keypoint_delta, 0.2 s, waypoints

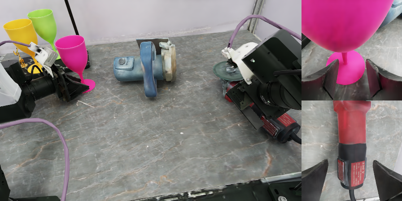R 260 353 356, 9 67 74, 80 -49 34, 80. L -249 412 537, 73 8 68, 68 -2 -73, 51. Camera 441, -2 68 73, 100 4 0

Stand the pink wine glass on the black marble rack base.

R500500500496502498504498502 L502497511494499510498497501
